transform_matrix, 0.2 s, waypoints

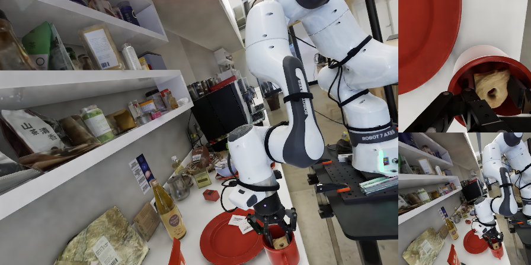R 354 317 61, 0 0 -100, -100 -4 0, 44. Camera 250 782 531, 40 -89 -19, -87 -31 -37
matrix: 0.044 -0.999 0.000 0.354 -0.999 -0.044 0.003 0.317 -0.003 0.000 -1.000 0.061; gripper: 0.044

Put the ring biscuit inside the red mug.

matrix: 0.042 -0.999 -0.002 0.357 -0.999 -0.042 0.001 0.320 -0.001 0.002 -1.000 0.052; gripper: 0.043
